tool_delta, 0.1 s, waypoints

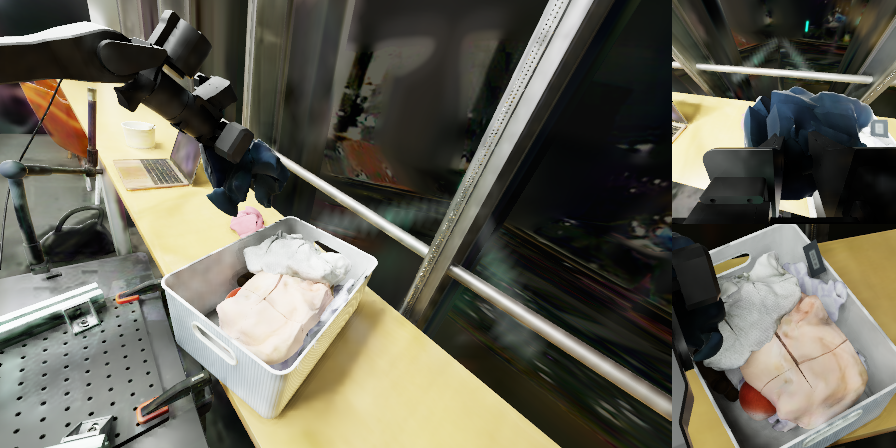R -170 184 559, 47 57 68, 81 3 -58, 14. Camera 545, 11 48 87, 98 -22 0

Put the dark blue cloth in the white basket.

R482605479483491510486
